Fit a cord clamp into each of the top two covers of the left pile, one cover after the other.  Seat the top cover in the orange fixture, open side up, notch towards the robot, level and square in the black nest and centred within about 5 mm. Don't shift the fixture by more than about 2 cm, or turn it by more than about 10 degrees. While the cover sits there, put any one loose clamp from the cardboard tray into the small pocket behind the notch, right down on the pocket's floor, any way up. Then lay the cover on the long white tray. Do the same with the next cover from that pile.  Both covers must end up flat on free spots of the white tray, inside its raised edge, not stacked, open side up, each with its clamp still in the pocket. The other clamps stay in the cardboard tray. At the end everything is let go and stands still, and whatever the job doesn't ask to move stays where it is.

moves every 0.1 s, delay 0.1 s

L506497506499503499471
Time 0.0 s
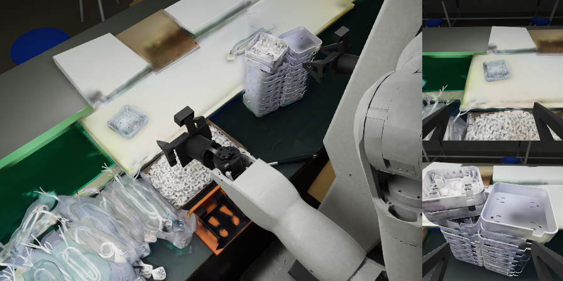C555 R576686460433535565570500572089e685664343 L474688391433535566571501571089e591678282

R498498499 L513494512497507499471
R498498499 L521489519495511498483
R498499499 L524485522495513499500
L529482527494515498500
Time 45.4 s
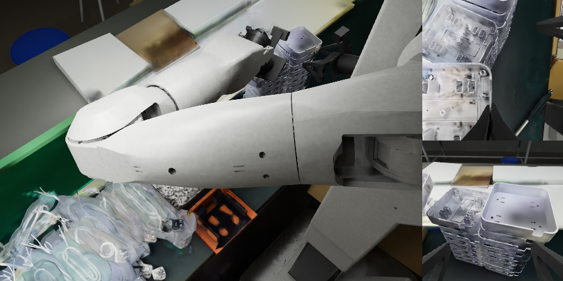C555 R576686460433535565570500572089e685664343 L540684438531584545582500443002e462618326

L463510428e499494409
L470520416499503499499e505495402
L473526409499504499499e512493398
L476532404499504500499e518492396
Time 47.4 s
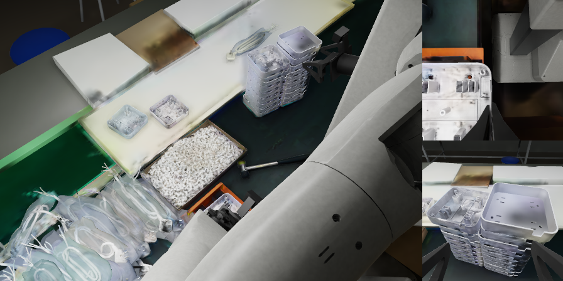C555 R576686460433535565570500572089e685664343 L521729342536587535570500429002e483606246

L500507502
L499509500
L500509501
L501505501
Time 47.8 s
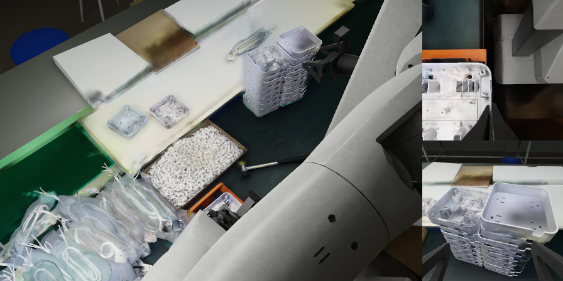C555 R576686460433535565570500572089e685664343 L521731343536586536570501429002e483609247

L500501502
L499499502
L499499502
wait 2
L499502500
L499505501
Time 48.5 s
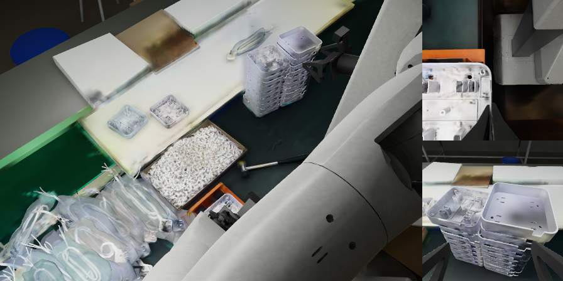C555 R576686460433535565570500572089e685664343 L522733343536586536570501429002e483610248

L498507501499500501499
L499507501
L499507501
L498507501499500501499
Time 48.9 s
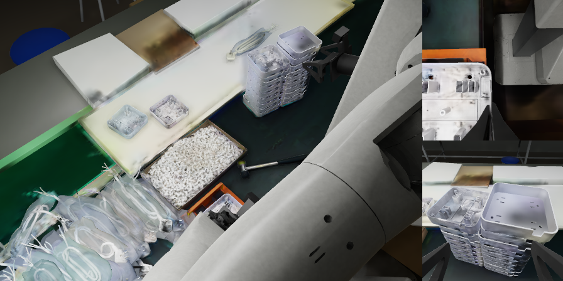C555 R576686460433535565570500572089e685664343 L521734343536586536570501428002e482611249

L500505502
L504503504
L505502505500500499499
L505501504e504507499
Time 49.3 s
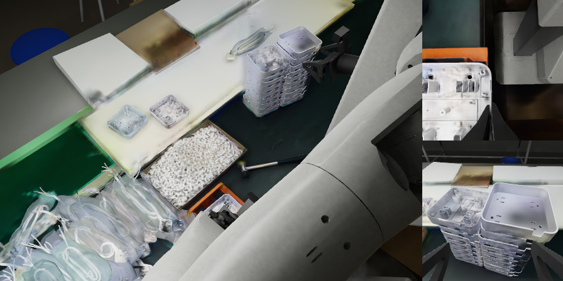C555 R576686460433535565570500572089e685664343 L521736345535587535570501428002e482613249

L503502502501500498499e504506498
L505505498502500497499
L505508497501500497499
L502507499501500498499
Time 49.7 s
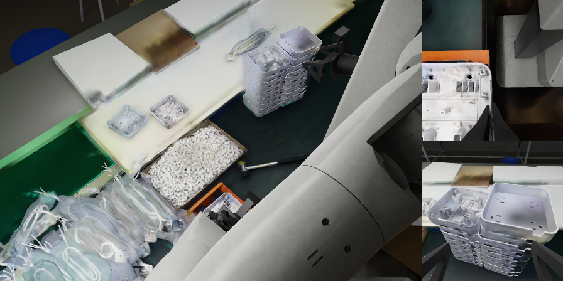C555 R576686460433535565570500572089e685664343 L521737345536585537570501429002e483615249

L500505501
L499505502
L497505503501499498499
L497505503
